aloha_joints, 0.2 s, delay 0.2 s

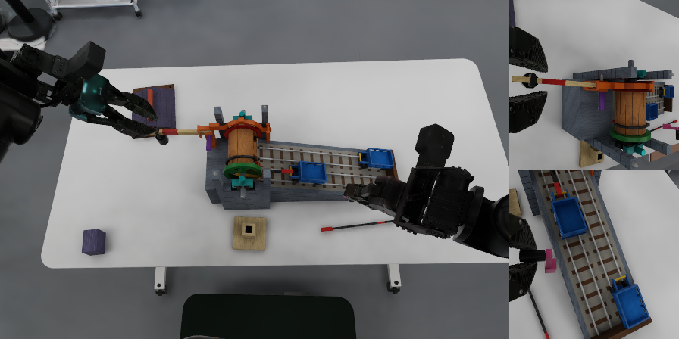R joints -56 -78 72 -130 -145 11 -52, 385 -183 148, 33 29 -90, -27 -88 -39, 13. L joints -63 53 -56 -74 21 13 -80, 532 249 199, 2 -64 -77, -100 -3 0, 25. Camera 146 -4 860, 39 4 -92, 2 -100 -4
[-1.093, 0.924, -0.975, -1.290, 0.361, 0.220, -1.395, 0.26, -0.970, -1.355, 1.259, -2.275, -2.523, 0.193, -0.909, 0.14]

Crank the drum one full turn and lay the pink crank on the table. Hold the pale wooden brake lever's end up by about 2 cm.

[-1.093, 0.924, -0.975, -1.290, 0.361, 0.220, -1.395, 0.27, -0.993, -1.366, 1.253, -2.193, -2.518, 0.231, -0.954, 0.00]
